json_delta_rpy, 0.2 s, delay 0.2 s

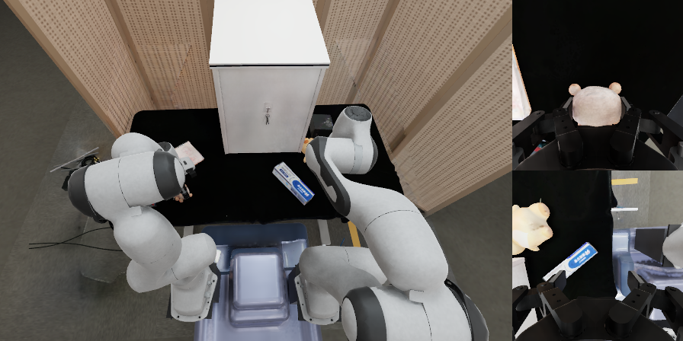R 332 -249 298, 0 0 -100, -100 0 0, 85. L 365 348 48, -4 -2 -100, -81 -58 4, 58. Camera -146 19 1122, 51 -1 -86, 2 -100 2

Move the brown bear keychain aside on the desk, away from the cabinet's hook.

{"left": {"position": {"x": -14.4, "y": 7.3, "z": -7.2}, "rotation": {"roll": 0.0, "pitch": 0.0, "yaw": 0.3}, "grip": 0.22}}
